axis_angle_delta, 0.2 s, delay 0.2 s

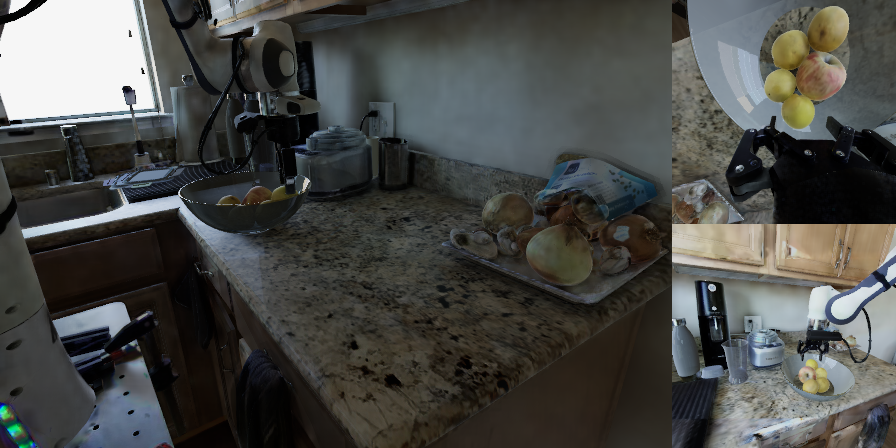R 511 327 85, 0 0 -100, 33 95 0, 88. Camera 112 -483 345, 51 78 -37, 83 -56 -4

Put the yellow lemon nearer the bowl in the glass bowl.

position: -0.5 0.1 7.3; rotation: -0.15 0.39 -0.91 0.7
